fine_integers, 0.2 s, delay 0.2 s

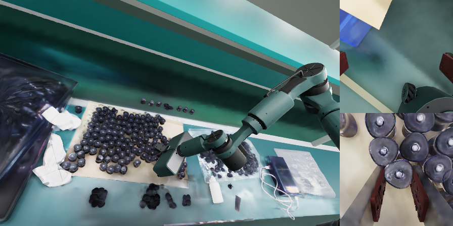R 565 -291 26, 25 17 -95, 56 -83 0, 20. L 325 425 -103, 47 2 -88, 27 -96 13, 86. Base. Head -34 56. Camera 425 -22 577, 43 -56 -71, -43 -82 38
56549,-29133,2583,-28919,-8770,-4390,2004,32550,42543,-10308,29582,4490,7469,8600,0,0,0,-5994,9776

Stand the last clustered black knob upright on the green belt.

57820,-32229,6868,-28994,-8591,-4403,881,32555,42526,-10316,29576,4488,7450,8600,1,1,14,-5994,9775
